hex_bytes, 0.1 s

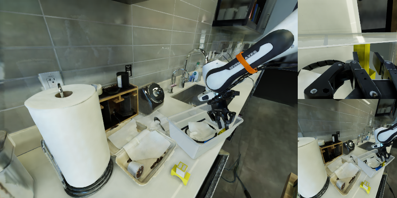R 403 408 485, 30 90 -31, 48 -43 -77, 32. Camera 453, 1 46 89, 100 -3 0

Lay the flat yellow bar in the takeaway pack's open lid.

7FF7F980B7FD7FA7F0A09
